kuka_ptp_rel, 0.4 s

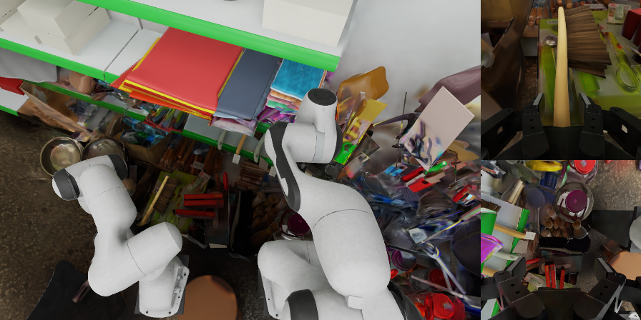R joints -1 -40 0 -153 0 112 44, 329 -234 642, -2 1 -100, -100 0 2, 85. L joints 34 81 19 -121 -124 100 142, 266 439 60, 76 -25 -60, -32 -95 0, 43. Camera -116 -45 1492, 46 0 -89, 2 -100 1

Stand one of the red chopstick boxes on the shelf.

L: PTP_REL {A1 -5.29, A2 -8.76, A3 3.38, A4 -6.11, A5 9.34, A6 0.23, A7 0.13}
L: GRIP(42.8)
